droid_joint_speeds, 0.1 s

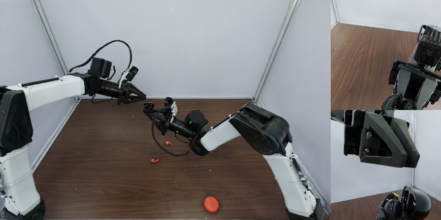R joints 46 130 69 76 -22 7, 363 63 199, 36 90 23, 93 -37 -2, 20. L joints -20 109 92 -23 62 31, 391 94 262, 2 -95 -31, -99 -6 10, 12. Camera -169 2 654, 77 0 -63, 0 -100 0

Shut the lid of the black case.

[0.00, 0.00, 0.00, 0.01, 0.00, 0.00, 0.92, -0.01, 0.12, 0.03, 0.02, -0.04, 0.04, 0.94]
